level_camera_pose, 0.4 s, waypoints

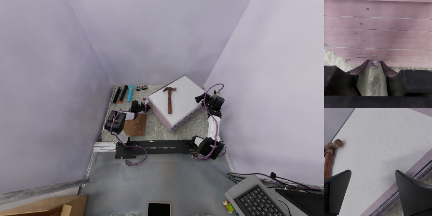R 357 725 520, -18 33 93, 85 52 -2, 87. L -107 905 543, 74 33 59, 63 1 -78, 20. Camera 977, 2 86 51, 100 -3 0
R589681380482533593585552498087 L473726386574533559563501422020

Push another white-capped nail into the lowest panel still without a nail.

R589681380482532593585552498087 L458722377541554573587501451019
